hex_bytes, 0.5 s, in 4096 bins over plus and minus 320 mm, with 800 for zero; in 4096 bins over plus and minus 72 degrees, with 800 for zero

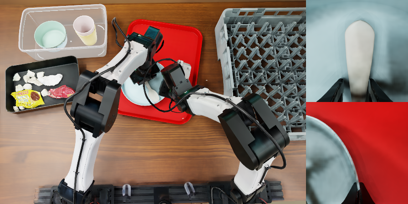R 61 891 365, -18 83 53, 93 32 -18, 3. L -32 892 388, 0 100 -1, 87 0 49, 27. Camera 914, 0 95 32, 100 0 0

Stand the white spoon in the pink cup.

8008038007FE7FF804FFF800800800800800800F1A
